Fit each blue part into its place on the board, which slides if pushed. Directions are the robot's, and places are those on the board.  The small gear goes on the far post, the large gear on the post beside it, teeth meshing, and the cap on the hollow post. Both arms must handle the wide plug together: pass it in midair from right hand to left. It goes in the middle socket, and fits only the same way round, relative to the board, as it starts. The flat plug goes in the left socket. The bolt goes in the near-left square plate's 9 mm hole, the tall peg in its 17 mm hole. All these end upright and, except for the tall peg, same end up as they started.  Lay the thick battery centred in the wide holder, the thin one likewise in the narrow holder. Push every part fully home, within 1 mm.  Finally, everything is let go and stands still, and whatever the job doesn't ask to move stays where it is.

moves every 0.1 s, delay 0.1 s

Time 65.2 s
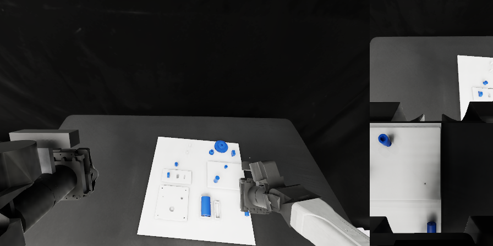C550 R559653281502595531600500493034 L442599290497564577600501503027

hold
hold
hold
R500500500501500500473
R500500500501500500473
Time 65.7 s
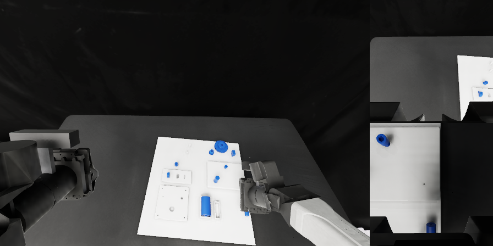C550 R560653281502595531600500493027 L442599290497564577600501503027

R500499500500500500487
hold
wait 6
R499488500
R498478500
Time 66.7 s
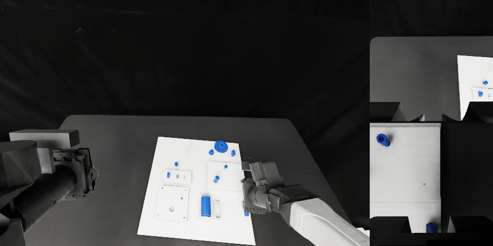C550 R560653281502595530600500493012 L442599290497564577600501503027

R490462503
R482448511505500501490
R469455515506500502490
R458471514505501502490
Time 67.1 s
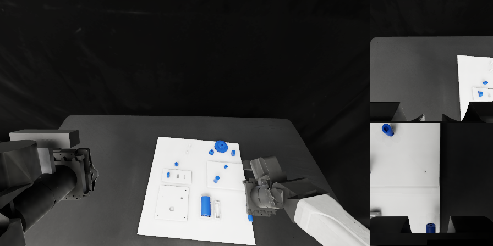C550 R558645277503597523600499493012 L442599290497564577600501503027

R461486508503502501490
R461495504500503501490
R463500504498504500490
R464500504498504500490
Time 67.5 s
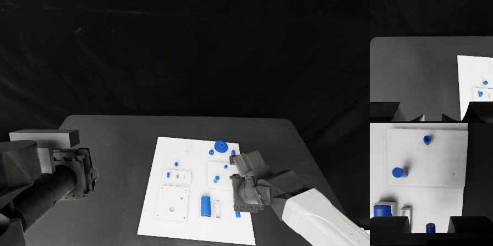C550 R544640278501598522600500496012 L442599290497564577600501503027

R475498506501504500490
R481502507502504500490
R484505507502504500490
R483508507
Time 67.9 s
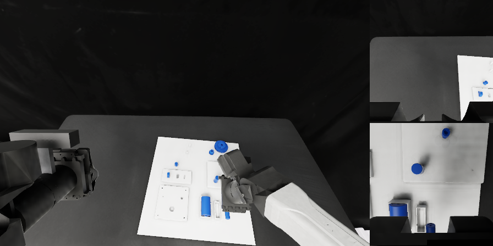C550 R538641277501598520600500494012 L442599290497564577600501503027

R484506508502502500490
R489506508
R492506509503502500490
R493507509503501500490
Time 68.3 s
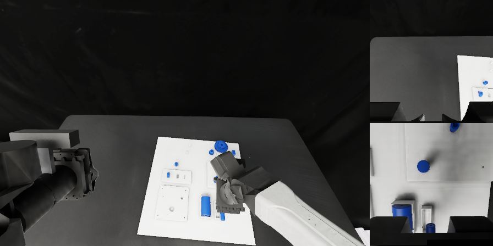C550 R535644277501598519600500493012 L442599290497564577600501503027

R494509506
R495511504
R496511502
R497509500
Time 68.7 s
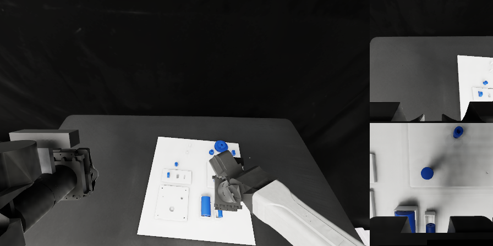C550 R534646279500598521600502493012 L442599290497564577600501503027

R498508498
R498507498
R498507498
R499507498
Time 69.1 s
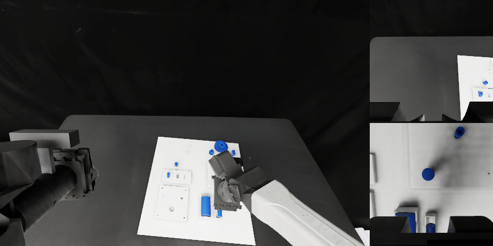C550 R534646279500598521600502493012 L442599290497564577600501503027

R499506499
R500503500
hold
hold
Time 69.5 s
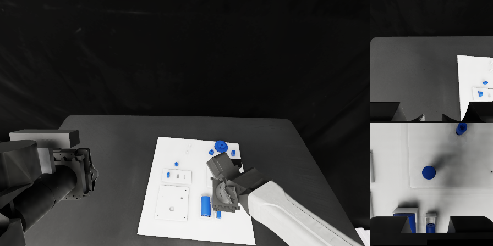C550 R533648279501598520600500492012 L442599290497564577600501503027

hold
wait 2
R501503500
R502505501501501500490
R502506500
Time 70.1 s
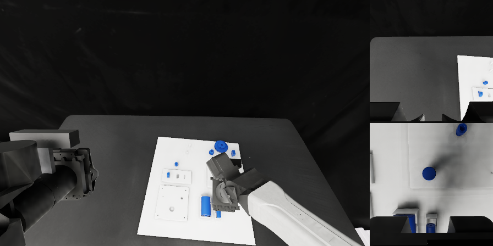C550 R533648279501598522600500492012 L442599290497564577600501503027

R502506500
R502504501
R501504501
R502502501
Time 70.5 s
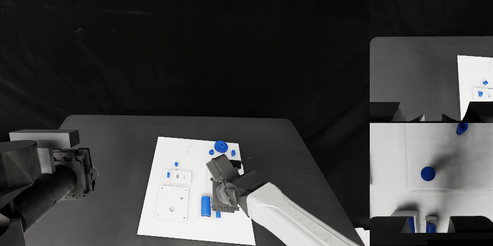C550 R533650279501598522600500492012 L442599290497564577600501503027

R502501500
R502501500
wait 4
R500501502
R500501504502500500490
R499501503503499500490
R498501501504499500490
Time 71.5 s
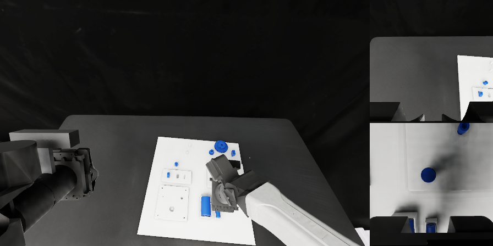C550 R533651280502597523600500492012 L442599290497564577600501503027

R499500500504499500490
R499499500505499500490
R499499500505499500490
R499499500503500499490
